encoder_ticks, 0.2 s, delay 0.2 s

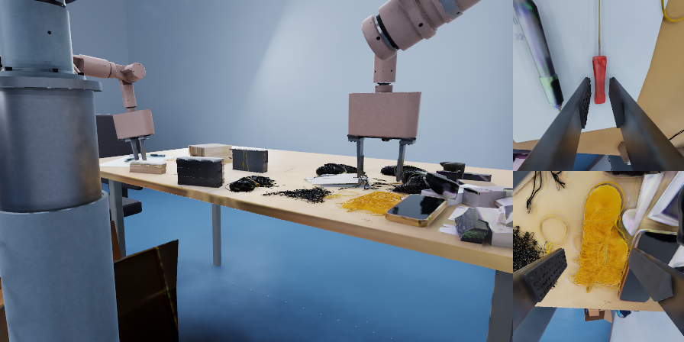R joints -43 69 70 -65 30 103 5, 549 -386 69, 6 1 -100, 6 -100 0, 80. L joints -134 -66 114 -46 -43 83 -29, 552 556 20, 4 -16 -99, 50 -85 16, 23. Camera -251 -643 216, 78 60 -18, 61 -79 0
1557,2830,2840,1305,2392,3217,2105,80,521,1295,3349,1526,1558,2991,1723,23

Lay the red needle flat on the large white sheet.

1557,2830,2840,1305,2392,3217,2105,81,521,1298,3348,1512,1557,3003,1717,28
